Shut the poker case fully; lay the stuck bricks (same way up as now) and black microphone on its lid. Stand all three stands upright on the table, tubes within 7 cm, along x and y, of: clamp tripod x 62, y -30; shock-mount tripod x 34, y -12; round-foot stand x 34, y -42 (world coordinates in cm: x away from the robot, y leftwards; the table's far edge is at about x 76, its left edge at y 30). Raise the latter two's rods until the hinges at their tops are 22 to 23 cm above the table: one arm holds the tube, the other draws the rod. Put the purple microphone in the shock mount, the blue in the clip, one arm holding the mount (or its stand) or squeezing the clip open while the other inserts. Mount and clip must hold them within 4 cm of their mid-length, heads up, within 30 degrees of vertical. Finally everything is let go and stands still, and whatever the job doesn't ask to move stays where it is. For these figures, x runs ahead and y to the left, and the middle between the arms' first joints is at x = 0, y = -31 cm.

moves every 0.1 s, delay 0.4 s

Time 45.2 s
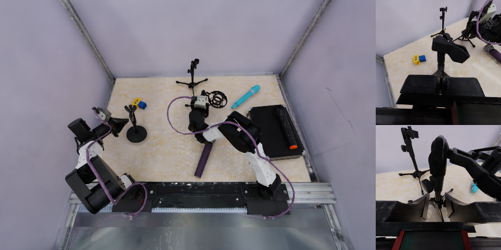C561 R516692395527502596596497473042 L423668357565512575575506434000

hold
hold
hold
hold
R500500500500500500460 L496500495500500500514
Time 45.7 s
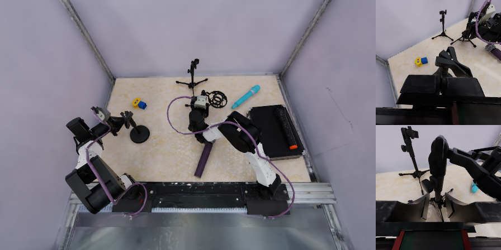C561 R516692395527502596596497473042 L423668357565512575575507434000

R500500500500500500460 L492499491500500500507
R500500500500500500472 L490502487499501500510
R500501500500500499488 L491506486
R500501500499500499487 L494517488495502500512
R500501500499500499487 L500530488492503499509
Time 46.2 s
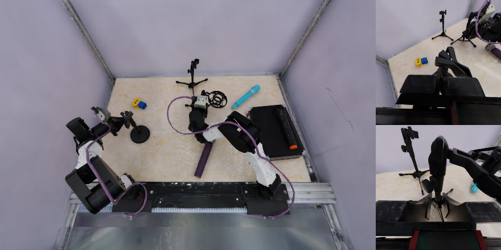C561 R516691395527502596596498473013 L422668356565512575575507434010

L503539489490505500518
L504544489490505502512
R500493500 L503546489490506504520
R500486500 L502548489489506505512
R500472500 L502547490489507506520
